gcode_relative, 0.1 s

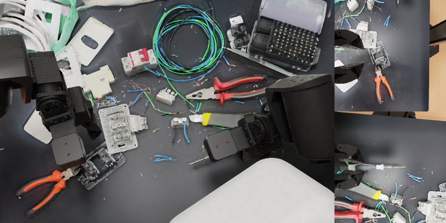R 240 -128 63, 2 18 -98, 100 4 2, 17. L 348 185 132, -26 0 -97, 0 100 0, 29. Camera 161 61 1077, 19 -6 -98, -31 -95 0

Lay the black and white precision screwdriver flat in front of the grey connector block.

T1 G91 G1 X-4.9 Y8.8 Z-11.0 A-0.2 B0.6 C0.5 S0.0
T2 G91 G1 X0.0 Y0.0 Z0.0 A0.0 B0.0 C0.0 S29.0
